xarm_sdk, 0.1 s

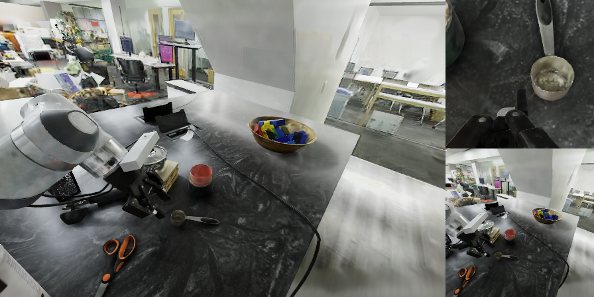R 538 -6 65, 31 -54 -78, -86 -51 0, 56. Camera 308 -288 474, 76 39 -52, 51 -86 9
arm.set_servo_cartesian([537.6, -6.0, 64.8, 179.7, -38.5, -59.2])
arm.set_gripper_position(538)

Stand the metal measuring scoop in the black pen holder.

arm.set_servo_cartesian([538.2, -13.1, 53.9, 180.0, -37.8, -58.3])
arm.set_gripper_position(541)
